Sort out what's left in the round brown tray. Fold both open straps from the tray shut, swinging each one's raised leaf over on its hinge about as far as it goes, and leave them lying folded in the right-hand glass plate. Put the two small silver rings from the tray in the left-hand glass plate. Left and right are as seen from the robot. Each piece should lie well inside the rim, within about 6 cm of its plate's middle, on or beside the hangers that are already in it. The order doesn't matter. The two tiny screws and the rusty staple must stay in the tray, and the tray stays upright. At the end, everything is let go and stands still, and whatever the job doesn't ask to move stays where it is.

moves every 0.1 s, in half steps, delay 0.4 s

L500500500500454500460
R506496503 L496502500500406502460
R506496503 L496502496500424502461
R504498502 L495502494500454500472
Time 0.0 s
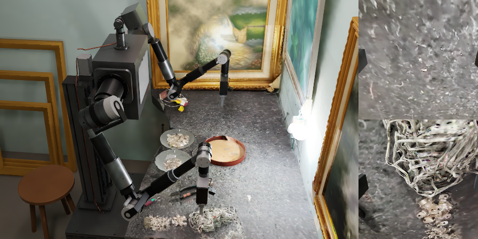C534 R522805535499600500489500401082e459790530 L563803739499600500489499401082e497785751

L495474476498480500490
L495446454
L501462468
L499490490
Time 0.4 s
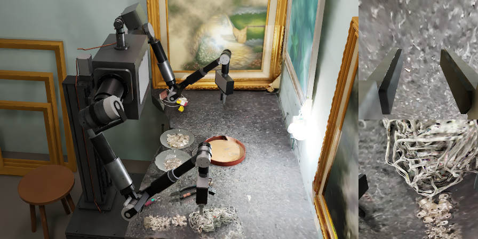C534 R522805535499600500489500401082e459790530 L563803739499600501542501409021e498785742

L496502500
L496502500
L494502501
L494502501
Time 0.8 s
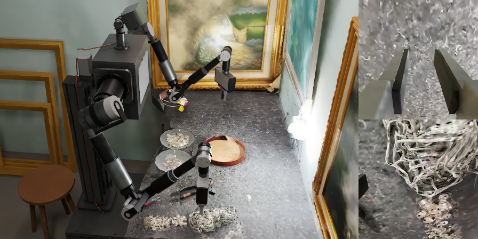C534 R522805535499600500489500401082e459790530 L563796733499600499543500410019e501783737

L498502500
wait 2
L503502490e502500498
L517508456e507494487
L531514414e514488476
L537516373e520484466
L533520342498502500500e524478457
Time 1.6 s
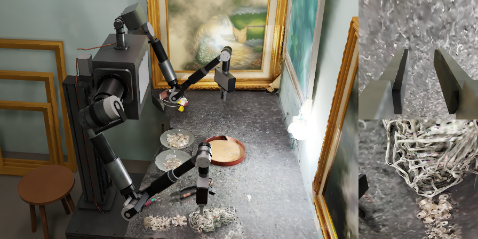C534 R522805535499600500489500401082e459790530 L563796733499600499544500410018e501782736

L523524320e523474451
L510526312e524472447
L494526316502500498500e522470445
L481526329502496498500e518470448
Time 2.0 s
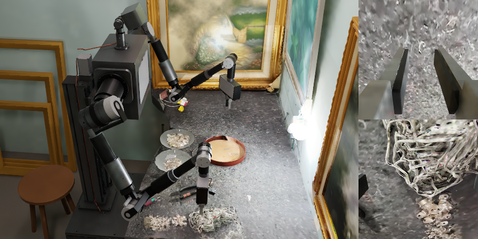C534 R522805535499600500489500401082e459790530 L570801708499600498544499410018e504779730

L472526352502496500500e517470452
L471524382504496500500e514472460
L477518414e511478469
L485510451502498498500e506488481
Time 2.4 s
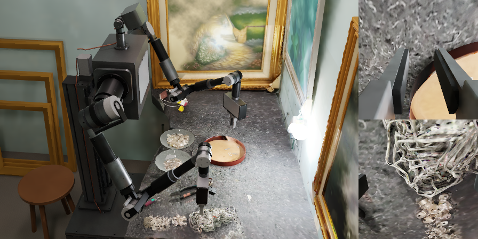C534 R522805535499600500489500401082e459790530 L570807669500600498546499411018e509773719

L494504483e501496494
L498502496
hold
hold
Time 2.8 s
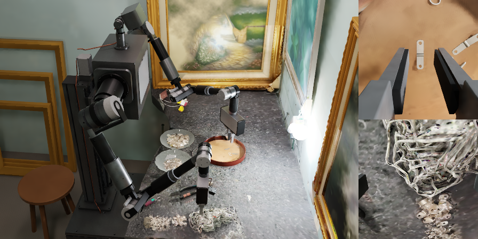C534 R522805535499600500489500401082e459790530 L565811650501600500548500412018e511769713

hold
L500508504506500495500e498502500
L499524508518498482500e490510501
L493536511529496467500e478522502
L484538504531500454500e468530503
L475532493527504451500e466532506
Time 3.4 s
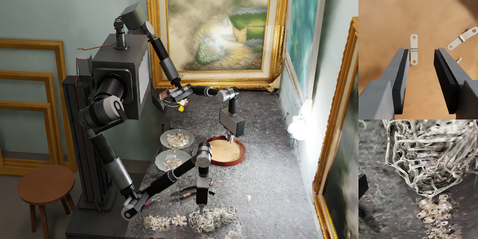C534 R522805535499600500489500401082e459790530 L565811650502600502549500413018e510770712

L472520483518506458500e468528505
L478510484509506473500e478518502
L487504493503504490500e490508503
L496502500
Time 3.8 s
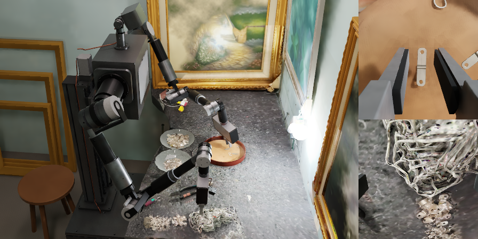C534 R522805535499600500489500401082e459790530 L563818651532592522551503414018e506773713

hold
hold
hold
L500502500
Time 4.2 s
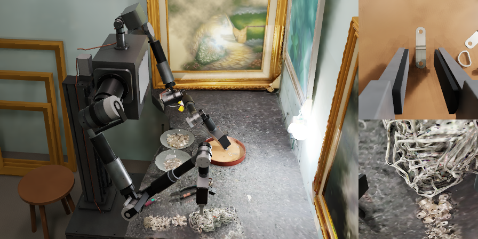C534 R522805535499600500489500401082e459790530 L560819649544586525549500413018e502777713

L500504500
L498504500e477512490
L498504500e470514487
L496508498
L500504500
L500502500
L500504500e481508490
